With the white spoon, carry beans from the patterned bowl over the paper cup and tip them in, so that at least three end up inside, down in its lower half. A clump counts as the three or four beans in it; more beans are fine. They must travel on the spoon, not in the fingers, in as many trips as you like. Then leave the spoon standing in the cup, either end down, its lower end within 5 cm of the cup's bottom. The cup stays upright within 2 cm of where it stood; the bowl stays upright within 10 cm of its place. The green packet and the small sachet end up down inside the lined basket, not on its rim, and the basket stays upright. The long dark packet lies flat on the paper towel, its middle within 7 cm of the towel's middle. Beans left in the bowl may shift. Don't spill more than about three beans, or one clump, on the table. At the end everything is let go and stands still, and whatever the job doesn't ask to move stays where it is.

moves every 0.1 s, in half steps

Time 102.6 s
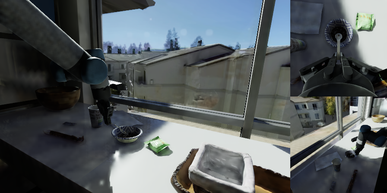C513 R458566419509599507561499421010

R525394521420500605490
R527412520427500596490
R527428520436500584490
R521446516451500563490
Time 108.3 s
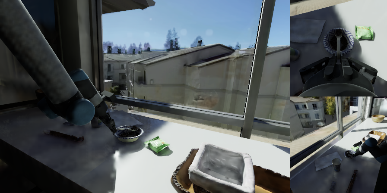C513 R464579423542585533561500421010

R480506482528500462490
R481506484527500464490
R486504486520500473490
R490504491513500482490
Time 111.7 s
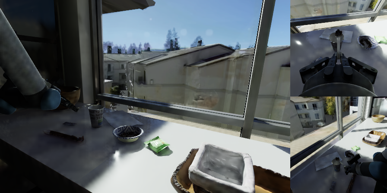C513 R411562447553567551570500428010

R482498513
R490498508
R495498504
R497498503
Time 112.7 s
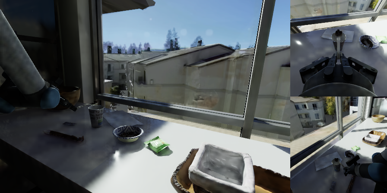C513 R409561448553568551570500428010

R499458496465498537490
R499440498451500551490
R506426504440500563490
R511414507432500570490
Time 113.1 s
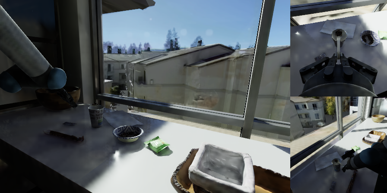C513 R409557449538585537570499429010

R519412512429502574490
R526414518428502574490
R533422524429502574490
R537430529431502573490
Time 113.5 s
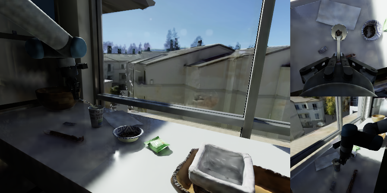C513 R412547452510599508570499429010

R541444534434502570490
R545454539436502567490
R542468538445502559490
R539478535454500549490
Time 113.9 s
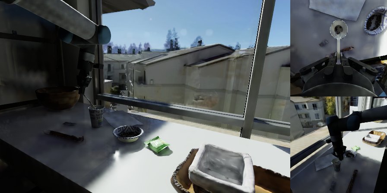C513 R417542457483597482570499429010

R528486524468500535490
R518492514481500522490
R510496509490500512490
R506498504496500506490
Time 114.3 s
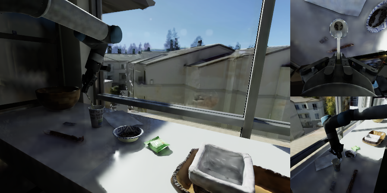C513 R419540459472592472570500429010

hold
hold
hold
hold
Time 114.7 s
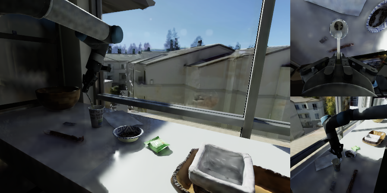C513 R420540459471591471570500429010

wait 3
R507518506493500505490
R514534514487500511490
R523554521481500518490
R530570527477500524490
R526574524482500520490
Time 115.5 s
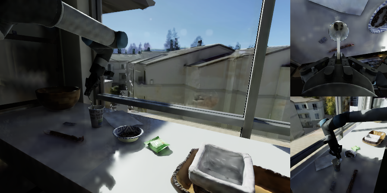C513 R422546461465587465570500429010

R522576518486500514490
R513556512492500507490
R507538506495500504490
R503522503499500503530
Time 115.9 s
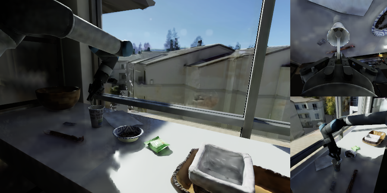C513 R424553463462584461570500429010

R501510502498500501530
R501506502500500500530
R501504502500500500530
R500502500500500500518
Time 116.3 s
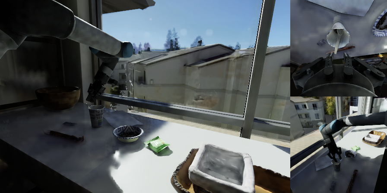C513 R424554463461584461570500429038

hold
hold
hold
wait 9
R497480497501506497510
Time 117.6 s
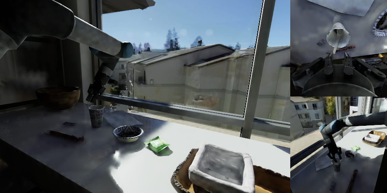C513 R424554463461584461570500429040

R493462494505514496510
R481458479512536487510
R470460466518556478510
R459472454520576469500
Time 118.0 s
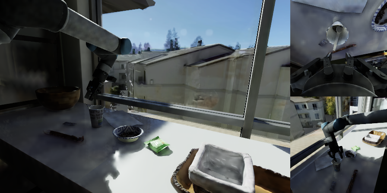C513 R422551461461587469561499421050

R452482446521590460500
R447490439519600454500
R446494435518604451500
R442496432513606448500
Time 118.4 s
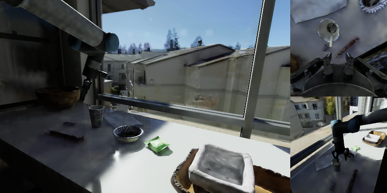C513 R416549454470595490525498403050

R442498430508608448500
R440512426502602450500
R437528423499598451500
R436564421496578461500
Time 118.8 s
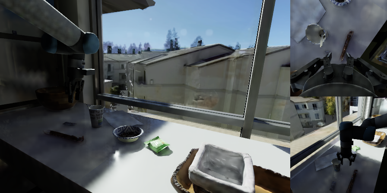C513 R409551445489599500482498402050

R433594418496560472500
R442600430497538482500
R452596441498522490500
R466570460500510494500
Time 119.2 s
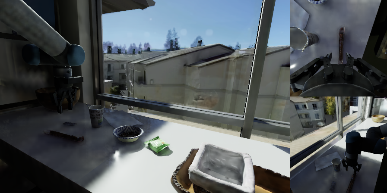C513 R402562437499600500463499407050

R480544475
R489524487
R493512494
R497506497
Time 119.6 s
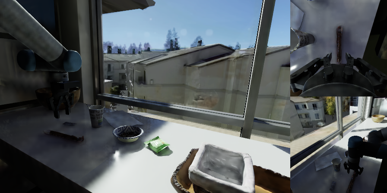C513 R400566435500600500462500408050

hold
hold
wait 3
R500520500
R499540498
